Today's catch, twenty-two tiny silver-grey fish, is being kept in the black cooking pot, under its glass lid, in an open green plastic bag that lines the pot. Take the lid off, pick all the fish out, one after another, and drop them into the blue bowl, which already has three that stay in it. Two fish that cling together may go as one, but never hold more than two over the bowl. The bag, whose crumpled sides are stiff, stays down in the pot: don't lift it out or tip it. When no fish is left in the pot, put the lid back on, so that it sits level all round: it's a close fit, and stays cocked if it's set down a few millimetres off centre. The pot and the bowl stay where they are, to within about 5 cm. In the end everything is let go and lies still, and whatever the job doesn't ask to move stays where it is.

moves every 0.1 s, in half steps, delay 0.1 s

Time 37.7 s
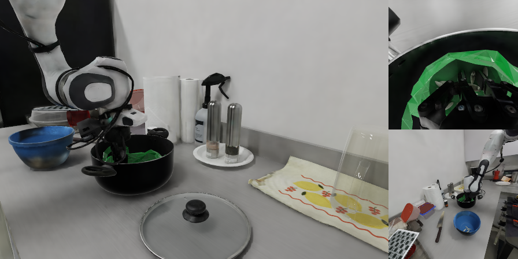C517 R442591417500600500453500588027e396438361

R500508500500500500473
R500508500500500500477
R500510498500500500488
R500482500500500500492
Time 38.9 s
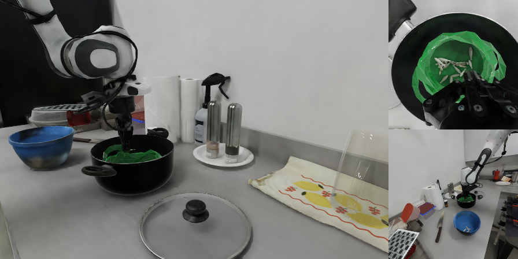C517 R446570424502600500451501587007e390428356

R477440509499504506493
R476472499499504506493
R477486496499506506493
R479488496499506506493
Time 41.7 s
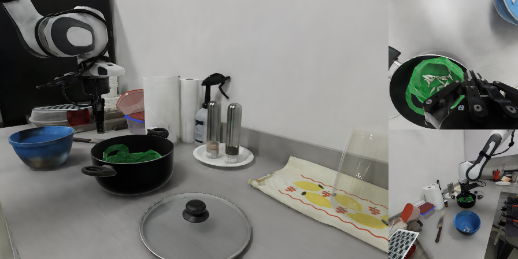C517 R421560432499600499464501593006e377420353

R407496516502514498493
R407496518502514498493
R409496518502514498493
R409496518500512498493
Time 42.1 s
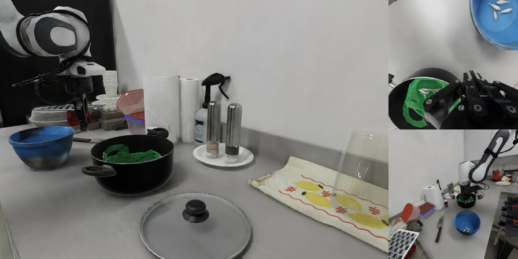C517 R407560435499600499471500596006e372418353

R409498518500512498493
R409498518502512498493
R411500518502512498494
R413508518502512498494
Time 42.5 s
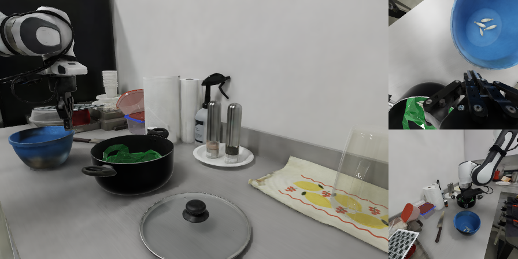C517 R393560438499600499477500597006e368417354

R414516519502514498493
R420532519502514496493
R426546518500512496493
R437568517500512498493
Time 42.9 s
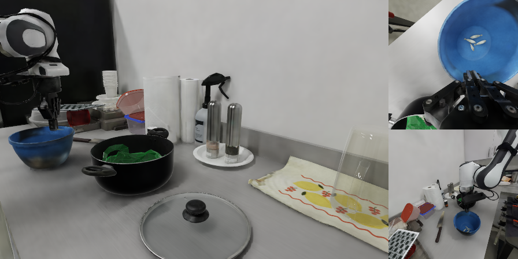C517 R379562440499600500485500599006e364418356

R450584518500512498493
R464596518500512498493
R474600517500512498494
R488574517500508496493
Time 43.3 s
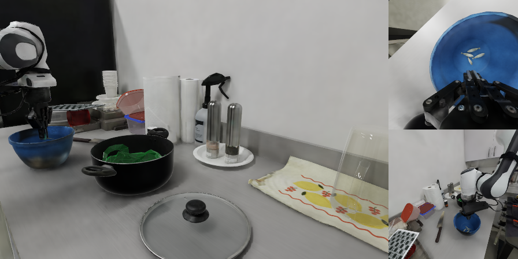C517 R371572440498600499492501600006e363422362

R500546520
R516496520501504494514
R526458517501504494514
R539432510501506494513
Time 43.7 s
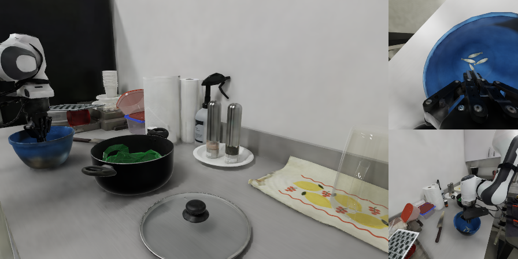C517 R371576441499600500495500600017e363424365

R548416499499508492500
R561416487497510492500
R570422476495510494500
R581442467495510494500
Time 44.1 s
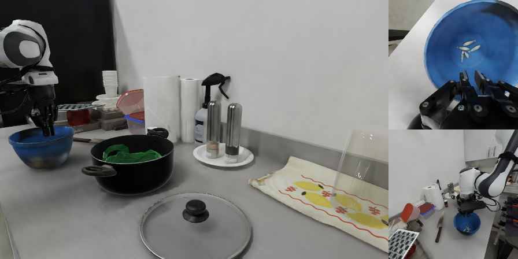C517 R379565442502600501500499600021e363420359

R586460462495510494500
R592478462495508494500
R594490462495506494500
R597496463496506496500
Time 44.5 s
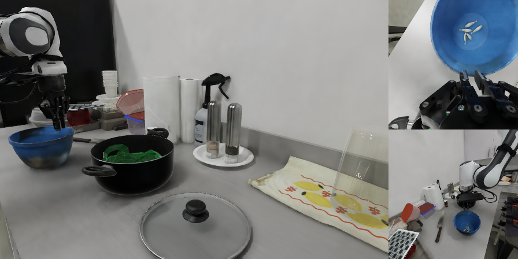C517 R392560438504600500508499600021e364417354

R597500465496504496500
R597498467495504494500
R597498469495504494500
R598498473495504494500
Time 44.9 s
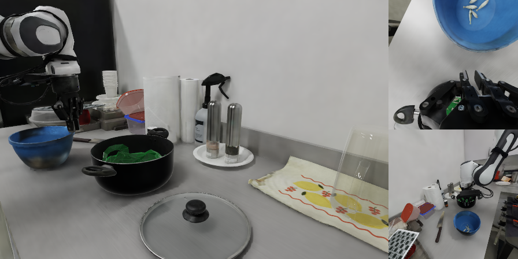C517 R405560433506600499515500599021e368417353

R600498477495504494500
R604500479495502494500
R604502479495502494500
R606506478495504494500
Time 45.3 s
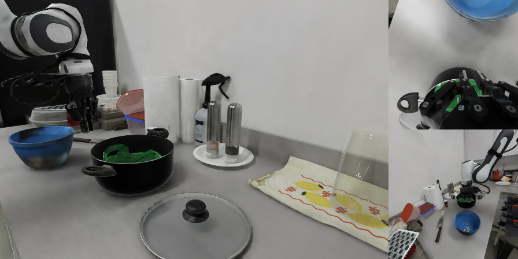C517 R419558428508600499520499598021e371417352

R606510480493504495500
R606512480493504495500
R607512482493502495500
R607516482493502495500
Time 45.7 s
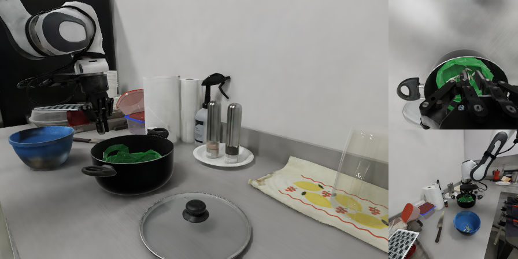C517 R433558424510599499526498597021e374418352

R606520480494504497500
R605530481494504497500
R603538481494504497500
R575536490494500497500
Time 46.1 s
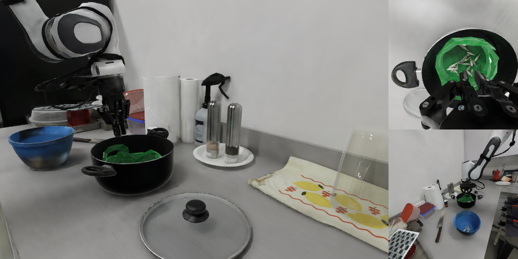C517 R446559420512599498531498595021e379421354

R566542495494500497500
R558544500
R557546502496500498500
R551540503
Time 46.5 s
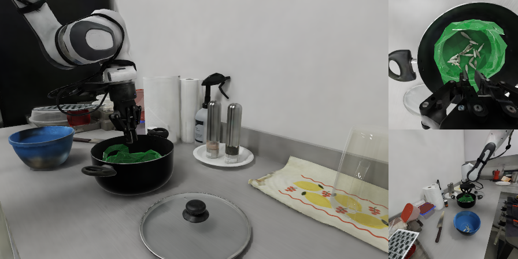C517 R453563418513599495534500594021e382424356

R547538503
R543534503500498498500
R539530506
R535530504
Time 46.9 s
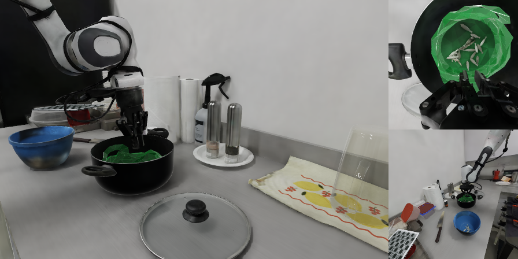C517 R458567417513599495536500593021e385427358

R533528504500496498500
R531528505
R531528507498498498500
R529526507
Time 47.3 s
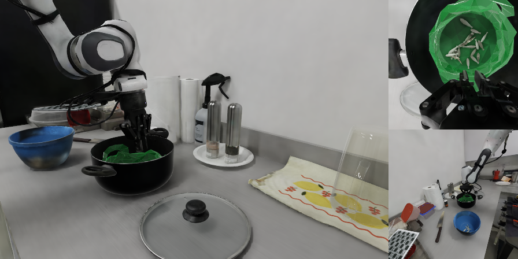C517 R460569416514599494536500593021e387429359

R525522507
R519520508
R515516508
R515514508
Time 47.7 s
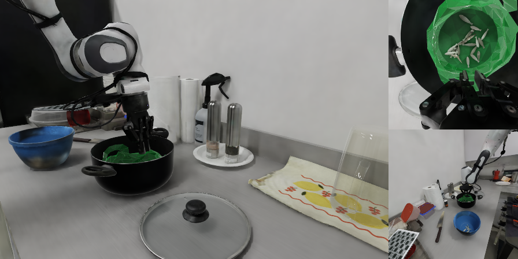C517 R462570416514599494537500593021e387430360

R513514507
R510510503
R506506501
hold
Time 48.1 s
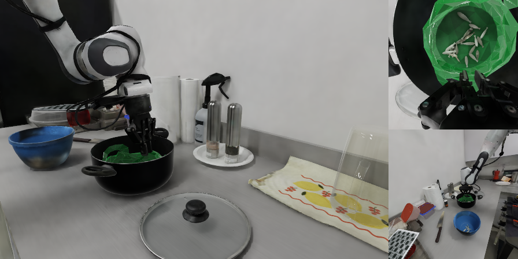C517 R463572417514599494536501593021e388432361

hold
R498496498
R496496498
R496498498
R496498498
R496498498
R496498498
R496498498
R496498498
R500520496
R502544496
R506568495
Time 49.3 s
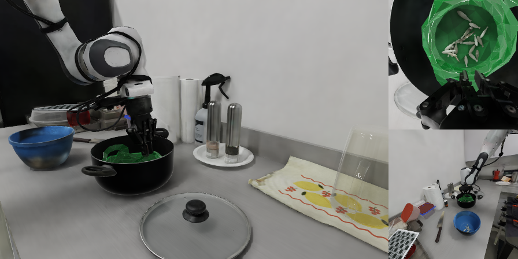C517 R464572417514599494535501594021e389433362

R510588497502498500500
R512596499
R517596504
R515570510
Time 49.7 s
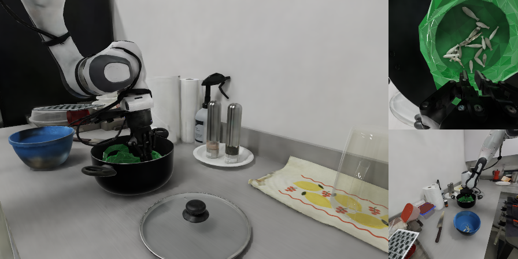C517 R464584414514599494535501594021e392438365

R514546515
R510524517
R508512517
R506508515
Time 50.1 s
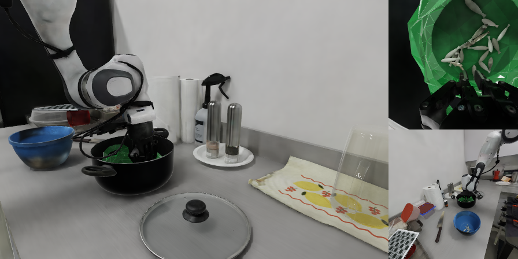C517 R465589415515599494535501594021e394442367

R503508512
R503512508
R502516504
R502516502
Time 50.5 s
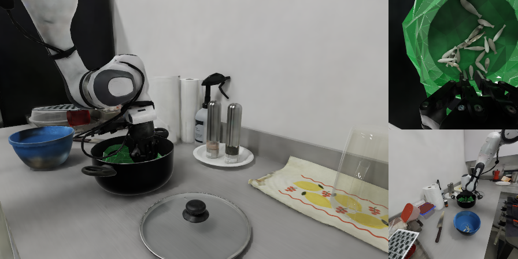C517 R465589416514599494535500594021e394443367

R502516502
R500514502
R500514498
R498514496
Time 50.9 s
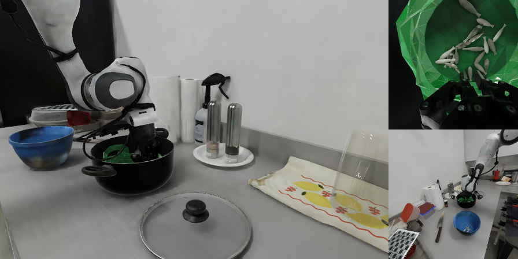C517 R466590417515599495534500594021e395444368

R498514496
R498508498500500500479
R500500500500500500479
R500500500500500500483
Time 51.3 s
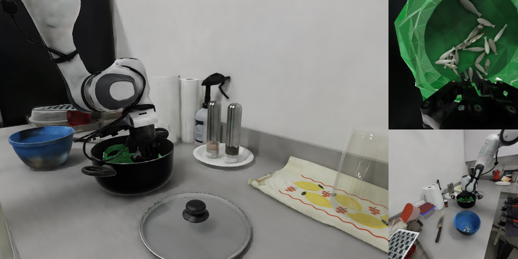C517 R466591417514599495534500594012e395444368

R500500498500500500492
R500500498500500500493
R498500498500500500493
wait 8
R494476499500500504494
R492452501501500506494
R488426497503500510494
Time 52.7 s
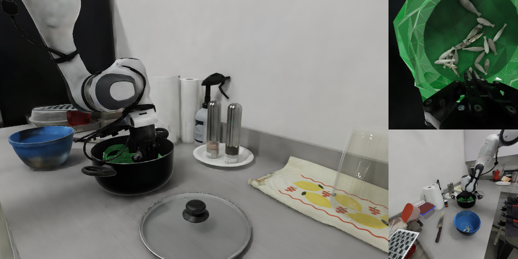C517 R466591417514599496534499594006e395443367

R487404491504500514494
R482390484502500516494
R479384476502500516494
R475386473500500516494
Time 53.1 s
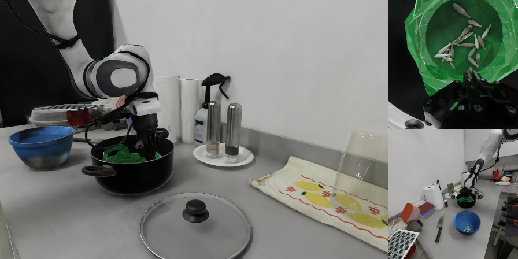C517 R466579418509600498534498594006e395437362

R471390473500500516494
R471396473500500516494
R471400475502500516494
R475428477499500512494
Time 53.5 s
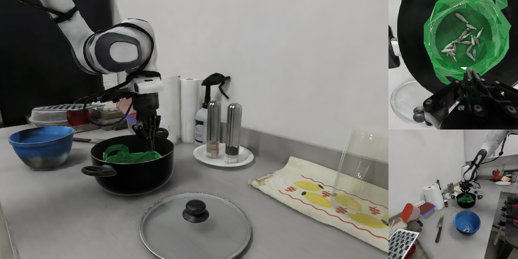C517 R465565417503600500534499594006e392430355

R478452478499500508494
R480476480
R480488484
R482490486
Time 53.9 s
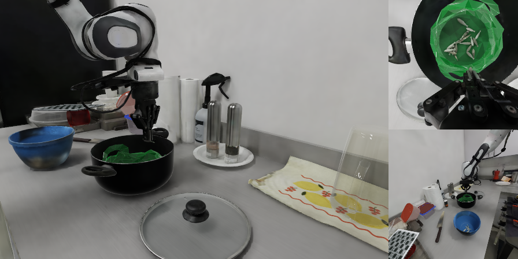C517 R464561416501600501534499594006e391427352

R486488485
R491486487
R493488491
R495490494
